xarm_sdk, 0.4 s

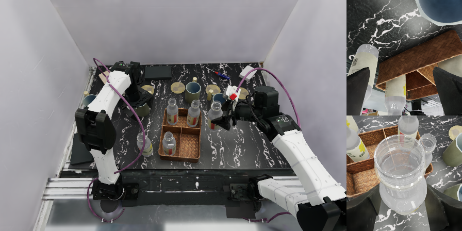R 264 -124 243, 37 84 -39, 92 -38 7, 59. L 332 199 144, -2 0 -100, 76 -65 -2, 90. Camera -98 44 853, 50 1 -86, 1 -100 -1
right.set_servo_cartesian([263.7, -123.8, 242.9, 170.3, -66.6, 76.5])
right.set_gripper_position(553)
left.set_servo_cartesian([332.4, 199.3, 143.9, -178.8, 0.8, 49.7])
left.set_gripper_position(846)

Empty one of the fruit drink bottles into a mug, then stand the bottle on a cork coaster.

right.set_servo_cartesian([306.2, -181.9, 245.8, 158.1, -59.8, 86.4])
right.set_gripper_position(174)
left.set_gripper_position(850)
